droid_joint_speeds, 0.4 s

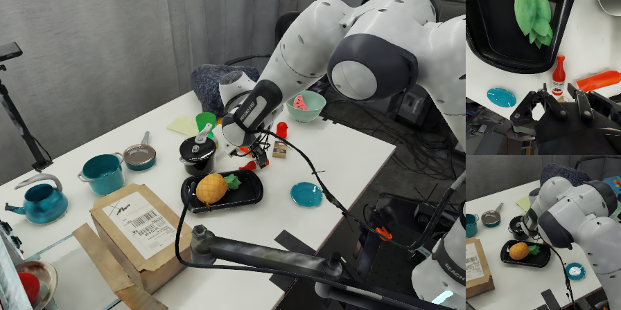R joints 22 43 -27 -107 3 139 113, 602 -85 38, -12 -27 -95, 91 -41 0, 56. Camera 109 588 747, 52 -57 -64, -74 -67 0

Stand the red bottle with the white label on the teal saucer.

[-0.01, 0.06, 0.01, 0.02, 0.00, 0.03, 0.01, 0.37]
